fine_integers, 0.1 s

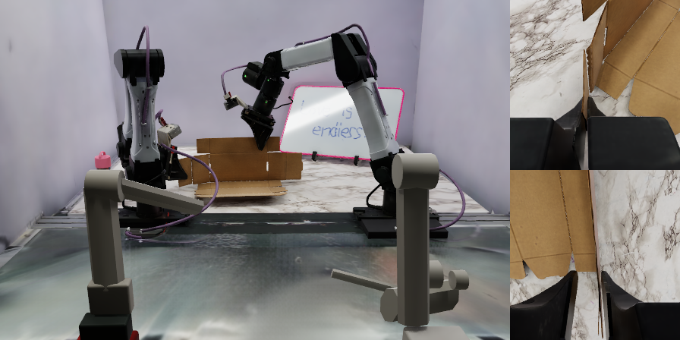R 286 29 133, 0 42 -91, 100 1 0, 25. L 247 255 49, 63 -74 -24, -76 -65 -1, 1. Camera -1078 50 461, 96 -1 -29, -1 -100 0
28614,2916,13257,-19699,-19913,-4351,2490,24744,25501,4856,19364,-8994,15239,76

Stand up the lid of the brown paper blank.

27878,2906,13406,-19777,-19883,-4432,0,24876,25553,4964,19360,-9058,15282,0
